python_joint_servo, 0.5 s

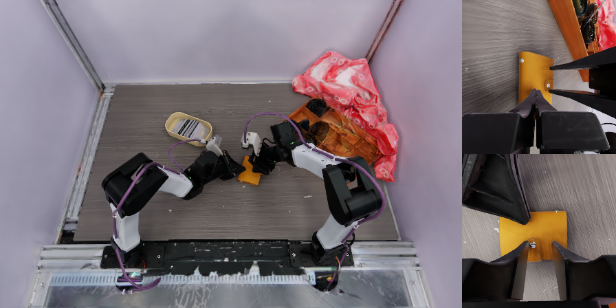R joints 21 96 52 -15 -34 -43, 312 -107 43, 20 67 -71, 96 -29 0, 38. L joints -45 112 42 45 4 -55, 305 -55 37, 60 -69 -41, -18 -61 77, 0. Camera -158 -29 966, 49 1 -87, -1 -100 -2
right.servo_j([0.361, 1.673, 0.913, -0.263, -0.591, -0.750])
right.gripper.move(0.038)
left.servo_j([-0.782, 1.950, 0.737, 0.787, 0.067, -0.963])
left.gripper.move(0.000)

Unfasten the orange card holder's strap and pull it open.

right.servo_j([0.378, 1.654, 0.921, -0.315, -0.585, -0.752])
right.gripper.move(0.037)
left.servo_j([-0.782, 1.951, 0.738, 0.766, 0.064, -0.964])
